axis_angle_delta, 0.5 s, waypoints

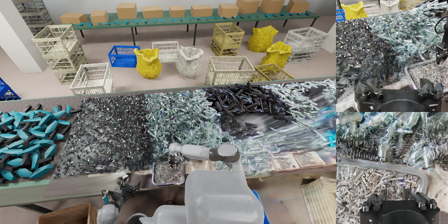R 470 56 22, 0 0 -100, 27 -96 0, 32. L 309 328 192, 80 -21 -56, -26 -96 -2, 88. Camera -48 77 1264, 67 3 -74, 4 -100 -1

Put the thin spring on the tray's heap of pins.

right position: 0.1 0.0 1.7; rotation: 0.04 0.95 0.30 0.2; gripper: 3.4
